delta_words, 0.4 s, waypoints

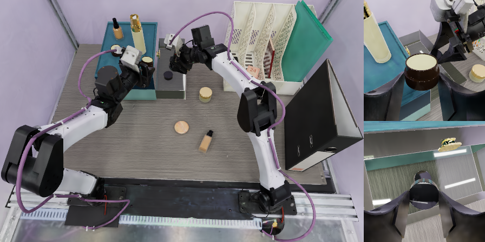R -20 696 655, -77 53 35, 24 -26 93, 44. L -119 601 555, 48 1 88, 87 5 -48, 45. Camera 834, 1 88 48, 100 -1 0

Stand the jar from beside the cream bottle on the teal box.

R left 13 down 29 away 12 tipaway 1 cw 1 tipright 1 close 44 L left 42 down 14 away 48 tipnear 4 ccw 11 tipright 1 close 45
